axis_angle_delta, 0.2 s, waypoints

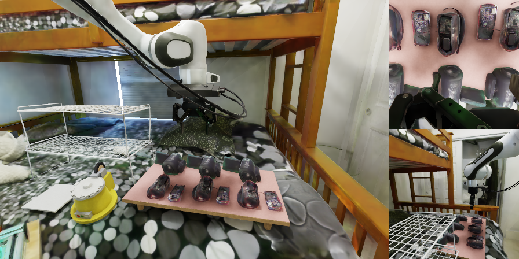R 600 43 297, 3 3 -100, -66 75 0, 85. Camera 217 -471 509, 57 77 -30, 80 -60 -2

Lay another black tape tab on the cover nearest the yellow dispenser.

position: -1.0 -0.6 0.3; rotation: -0.58 0.63 -0.52 3.0; gripper: 8.8
